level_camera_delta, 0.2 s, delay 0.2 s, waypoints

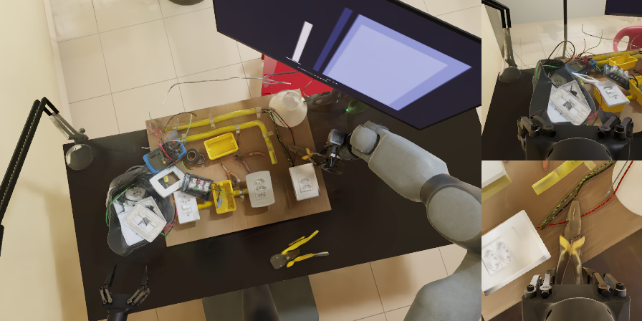R 286 1093 149, -20 98 -5, 29 10 95, 44. L -319 937 -193, 2 56 83, 100 0 -3, 89. Camera 1111, 0 99 13, 100 0 0

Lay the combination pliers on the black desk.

R497458508500501501456
